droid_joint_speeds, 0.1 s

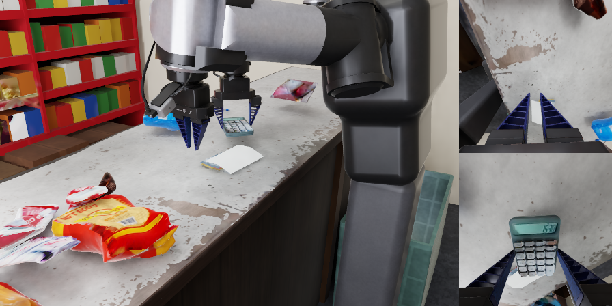R joints -86 -45 68 -82 -89 86 14, 412 -109 57, 0 0 -100, -74 -67 0, 84. L joints -79 81 -63 -116 98 84 -51, 331 225 119, 0 0 -100, 100 -10 0, 22. Camera -203 936 470, 48 -79 -39, -85 -52 1

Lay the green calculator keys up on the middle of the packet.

[-0.03, 0.10, 0.00, -0.22, 0.06, -0.02, 0.95, 0.36, 0.00, 0.00, 0.00, 0.00, 0.00, 0.00, 0.00, 0.78]
